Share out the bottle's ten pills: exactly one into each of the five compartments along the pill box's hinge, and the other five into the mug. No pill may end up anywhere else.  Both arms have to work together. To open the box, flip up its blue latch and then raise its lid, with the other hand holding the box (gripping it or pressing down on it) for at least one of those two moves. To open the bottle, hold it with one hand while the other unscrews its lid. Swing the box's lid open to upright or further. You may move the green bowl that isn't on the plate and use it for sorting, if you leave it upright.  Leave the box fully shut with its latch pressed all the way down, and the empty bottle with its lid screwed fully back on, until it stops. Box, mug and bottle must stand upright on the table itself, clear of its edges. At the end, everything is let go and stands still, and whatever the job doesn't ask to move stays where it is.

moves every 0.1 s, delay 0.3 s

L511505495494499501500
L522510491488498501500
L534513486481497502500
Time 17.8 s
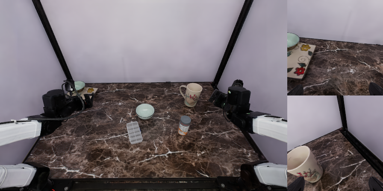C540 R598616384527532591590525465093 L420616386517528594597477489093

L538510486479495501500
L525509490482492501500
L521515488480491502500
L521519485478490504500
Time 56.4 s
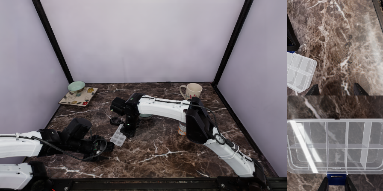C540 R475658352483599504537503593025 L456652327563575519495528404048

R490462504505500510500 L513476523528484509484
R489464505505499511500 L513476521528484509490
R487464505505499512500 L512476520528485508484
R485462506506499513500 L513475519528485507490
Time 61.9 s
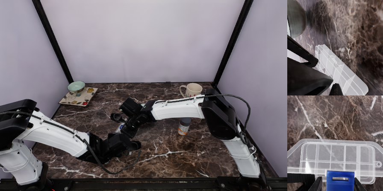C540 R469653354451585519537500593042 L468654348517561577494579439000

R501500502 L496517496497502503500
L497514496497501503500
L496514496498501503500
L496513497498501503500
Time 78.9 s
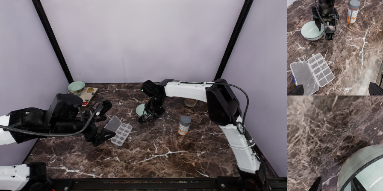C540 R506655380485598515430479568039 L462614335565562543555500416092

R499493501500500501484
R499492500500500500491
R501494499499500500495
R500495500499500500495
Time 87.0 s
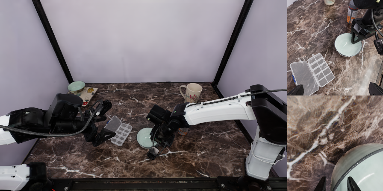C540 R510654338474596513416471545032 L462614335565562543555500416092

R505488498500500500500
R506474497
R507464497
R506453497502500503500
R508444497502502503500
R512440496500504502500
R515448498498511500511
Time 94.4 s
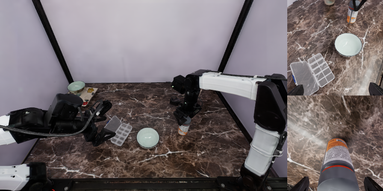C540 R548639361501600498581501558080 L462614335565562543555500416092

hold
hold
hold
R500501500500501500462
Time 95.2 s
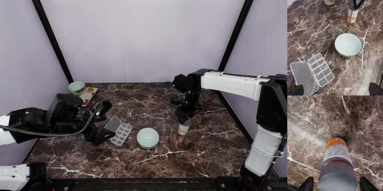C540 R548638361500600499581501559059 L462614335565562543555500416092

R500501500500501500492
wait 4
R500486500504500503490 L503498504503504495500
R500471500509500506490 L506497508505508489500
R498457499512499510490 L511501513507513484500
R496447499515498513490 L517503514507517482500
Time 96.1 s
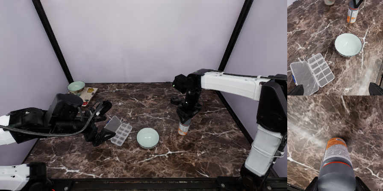C540 R548638361500600499581501558050 L462614335565562543555500416092

R487451498512493516490 L523498513509521480500
R478459497509488517490 L526494511510523478500
R468468497506483518490 L526491510511523476500
R460470498505480519490 L525489508512524475500
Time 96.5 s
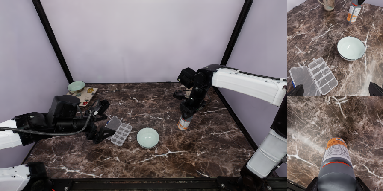C540 R548626361491599511581501558050 L461618341573554541551497414092

R452471500505479521490 L523486508513523475500
R446472500505478522490 L522484508514523475500
R440475497506478521490 L522485506514521477500
R437477496506478521490 L523487504514520479500
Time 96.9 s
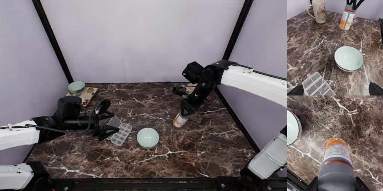C540 R543620359476596512574511566050 L466621347587539531537492407092

R444481497505482517490 L519487500512516482500
R444486499505482518490 L518490497509511487500
R443488499505481520490 L517492496507507491500
R441491498506479522490 L513494495505505494500
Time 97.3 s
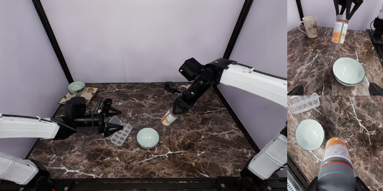C540 R530615356459591509560520578050 L472622351596521519521494402092

R444494497506479522490 L510496494502504496500
R455497497505482518490 L506496495501503497500
R461500497504483517490 L504496496500503498500
R465499497504484515490 L504498496
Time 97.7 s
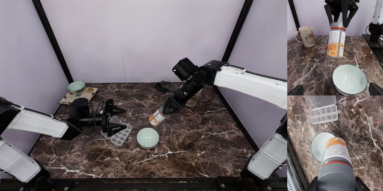C540 R518613355445583504545526585050 L476622352598512515515499401092

R467499496504485515490 L504500495
R469499496504486513490 L504500496
R473498496503488512490 L503500497
R475498497503489511490
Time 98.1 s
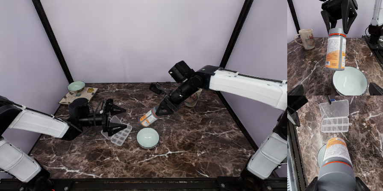C540 R510614355435576499532529590050 L476621352598510515515500401092

R476499496503489510490 L501498500
R477500496503489510490 L501497501
R477500495503489510490 L501498501
R480499495503490509490 L500498501
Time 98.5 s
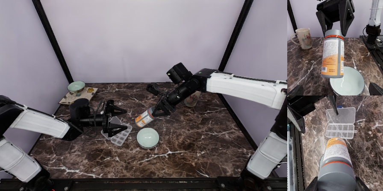C540 R506615354430571496525530592050 L477621351599510513513498401092

R482498496502491507490
R484497496502492506490
R486497497502493505490
R486496497502494505490
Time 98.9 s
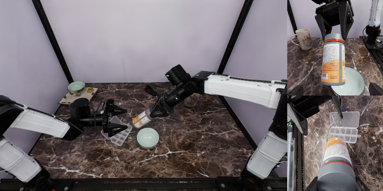C540 R504616354427568493519530593050 L477621351599510512513499401092

R487494497502494505490
R488495498502495504490
R492495499502497503490
R495493502502498503490
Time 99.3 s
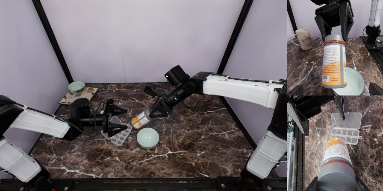C540 R502616353426567491516530594050 L477621351599510512513499401092

R497492502502499502490
R499494502
R500498501
R502502500
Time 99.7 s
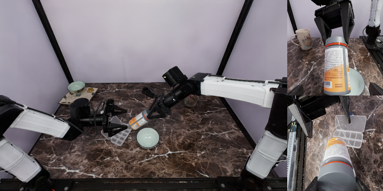C540 R500616352425565489512530595050 L477621351599510512513499401092

R502503500
R502503500
R502503500
R502502500
R502503500
R502502500
R502503500
R502502500
R502502500
R502502500
R501502500
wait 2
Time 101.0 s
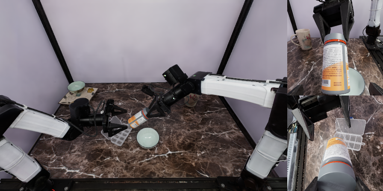C540 R500614353424564489511529595050 L477621351599510512513499401092

hold
L509501501
L519501503
L530503504
L534507505
L525510506499497501500
L521507507499496500500
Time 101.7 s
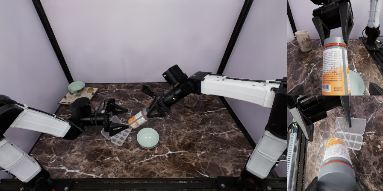C540 R500615353424565489511529595050 L480619351599509511511500401092

L518504508500496499500
L519503508500497499500
L517504506
L513504505
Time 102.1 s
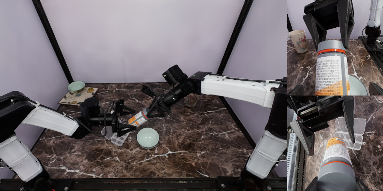C540 R500615353424565489511529595050 L488621351599510510510499401092

L512504504
L512504504
L513504504
L513504504
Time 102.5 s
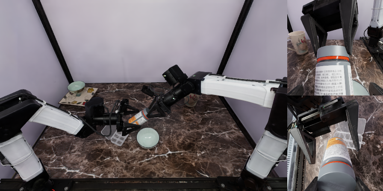C540 R500615353425565489511529595050 L492621352599510510511500401092

L510504504
L507504503
L505504503
L504504502
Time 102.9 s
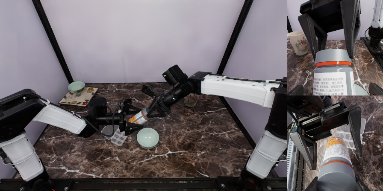C540 R500615353425565489511529595050 L495622352599510511511500401092

L504504502
L504503502
L503503501
L502501501
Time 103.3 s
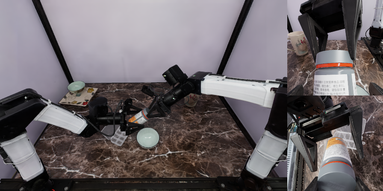C540 R500615353425565489511529595050 L495622353599510511511500401092

hold
L500499501500499500460
L500500500500500500460
L500500500500500500464
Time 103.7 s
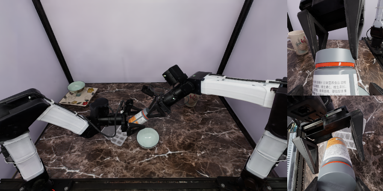C540 R500615353425565489511529595050 L496623353599510512512499401092

L500500499500500500488
L500500500500500500491
L500500500500500500492
L500500500500500500492
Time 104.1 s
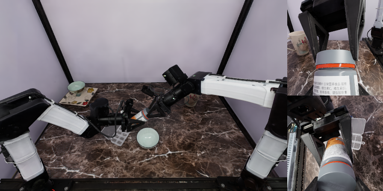C540 R500615353425565489511529595050 L496622353599510513513499401052

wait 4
R500500500514488502490
R500500500528476504490
R500500499541465505490
R500500499548459506490
R500500499552456507490
R500500500554455507490
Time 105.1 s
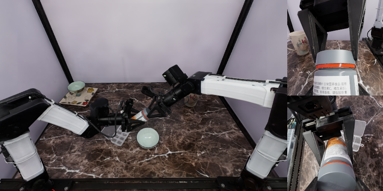C540 R500615353425565489501518598050 L496622353599510513513499401051

R501499500545462506490
R502498499536470505490
R504494499527478504490
R506490498521483504490
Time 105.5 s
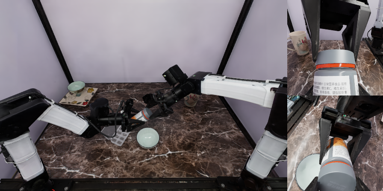C540 R500615353425566489464474590050 L496622353599510513513499401051

R507489497518486504490
R508488497516487503490
R509486497514489503490
R510486497512490503490
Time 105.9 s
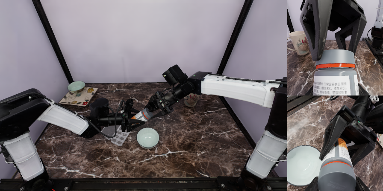C540 R500615353425566489448452571050 L496622353599510513513499401051

R511485496511491503490
R512484497510491502490
R513483496508492502490
R514482496506494502490
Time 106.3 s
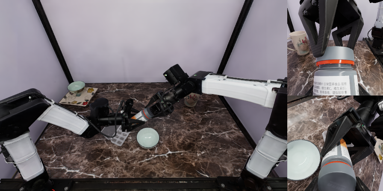C540 R501614353425566490442444559050 L496622353599510513513499401051

R515483497504496501490
R516483497502497501490
R513485497
R510484496
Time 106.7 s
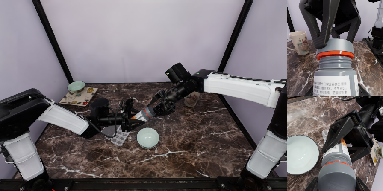C540 R503613353425566490440439551050 L496622353599510513513499401051

R507483495500498502490
R505483495501498502490
R504482495501498503490
R504484495501498503490
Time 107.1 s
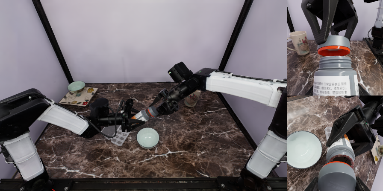C540 R506613354427567490438440551050 L496622353599510513513499401051

R504484495501498503490
R504484495501498503490
R503485496501499503490
R501489497
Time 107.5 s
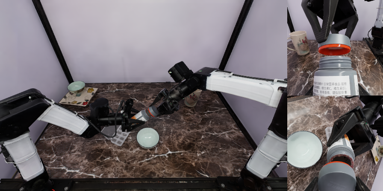C540 R507613354427567489438440551050 L496622353599510513513499401051

R500495498
hold
R500503501
R500503501
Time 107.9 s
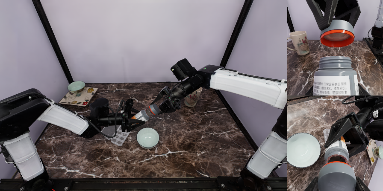C540 R507608353425565490439438549050 L496622353599510513513499401051

R500503501
R500503501
R500503501
R500502501
R500503501
R500503501
R500503501
R499502501
R499502501
R499502500
R500502500
R499502500
R499502500
R499502500
R510495500498503500490
R521487500496505501490
R529485500494507501490 L497510496498500507490
R533483497492508501490 L493519493497500513490
R531483492491507501490 L490528490495499519490
R529488490489507500490 L488530487496499523490
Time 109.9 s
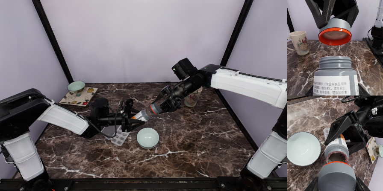C540 R510608354425566491440439552050 L496623353599510513513499401051

R536490490486508499490 L486527484497499525490
R543489491484510499490 L484527481497499528490
R537489490486509500490 L487520485499499523490
R536487489486509500490 L488516487500500523490
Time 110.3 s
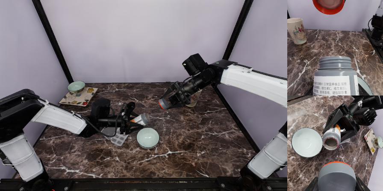C540 R518604357424565494445442560050 L494629351596524512513496401051

R534487489485508501490 L488516488500500524490
R532490491485508500490 L489517490499500525490
R528490493487507501490 L489515490500500525490
R514491490491503501490 L490515493500500525490
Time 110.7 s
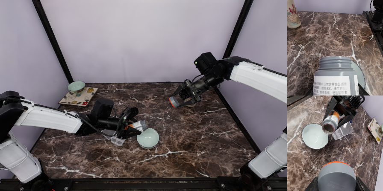C540 R530603358425566495452451572050 L492634347589544511514496401051

R506492488494500502490 L490517495499500526490
R501492490497499502490 L491517496499501526490
R500492492498498502490 L490522496498501527490
R500492493 L488527495497501527490
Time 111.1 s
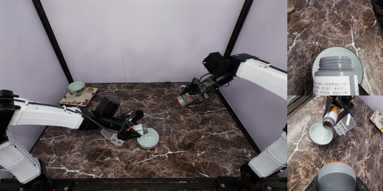C540 R538602358425566494458460581050 L491636345579560510514498401051

R500492493 L487526493497501527490
R500495494 L488522494497501526490
R501497496 L489518494498501525490
R501497498 L490515495499503523490
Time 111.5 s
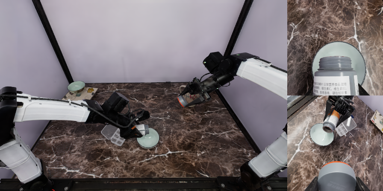C540 R538601358425565493458460581050 L493638345567574509514499401051

R501498499 L489515495499505523490
R500498500 L488514496500506522490
L488512496501508521490
L487512495502508521490
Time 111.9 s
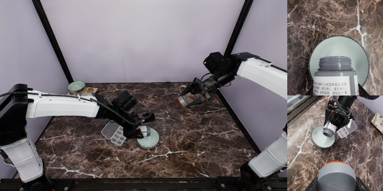C540 R538601356424564491457461582050 L494641345554584508514501401051

L487511494502509520490
L488511495502509520490
L487511495502509520490
L486511495502510521490
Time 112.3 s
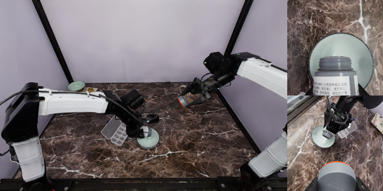C540 R538600356424564491457461581050 L495642346542590507508504400051

L486510495503510521490
L485510494503511522490
L484509495504512522490
L483508495504513522490
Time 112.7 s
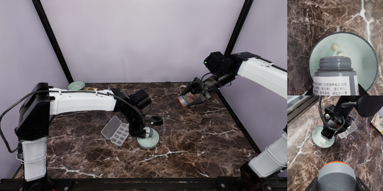C540 R538600356424564491457461581050 L496643347532594507501507400051

L481507496504514523490
L481505496505515523490
L482504496505516523490
L481503496506517524490
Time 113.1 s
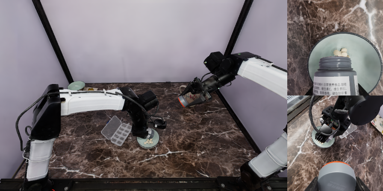C540 R538600356424564491457461581050 L497644347521597509491511401051

L482502497506518524490
L481502497507519525490
L481501498507520525490
L481501498508520525490
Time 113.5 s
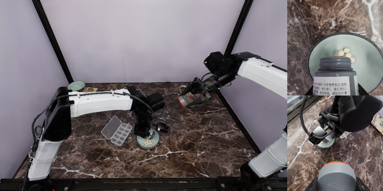C540 R538600356424564491457461581050 L498644348510599513477515404051

L482500498509521525490
L482500499509521525490
L482499499510521526490
L484500499509520524490
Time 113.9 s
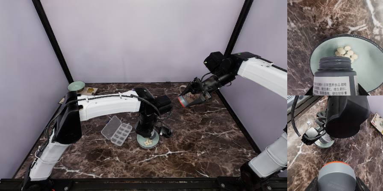C540 R538600356424564491457461581050 L500644349500598520460519410051

L485500498509519523490
L485500498506513518490
L485500498503508514490
L484500499501504512490
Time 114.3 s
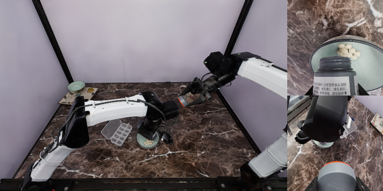C540 R538600356424564491457461581050 L501644348492595530443521420051

L483499500501503511490
L483500499501503511490
L481501499501503511490
L482501499501503511490
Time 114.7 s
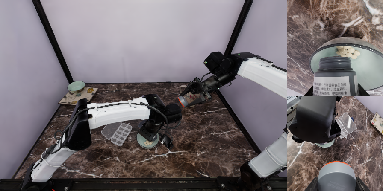C540 R538600356424564491457461581050 L502644348490594534438520424051

L483501498500502510490
L486502498500502508490
L490502497500501506490
L495501498500501503490
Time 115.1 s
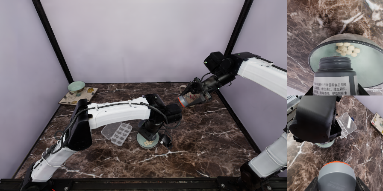C540 R538600356424564491457461581050 L501644348488593535436519425051

L497502498
L499502498
L499502499
hold
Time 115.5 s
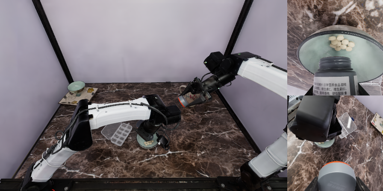C540 R538600356424564491457461581050 L498644348483592535434516426051

hold
L502498500
L503498500
L503498500
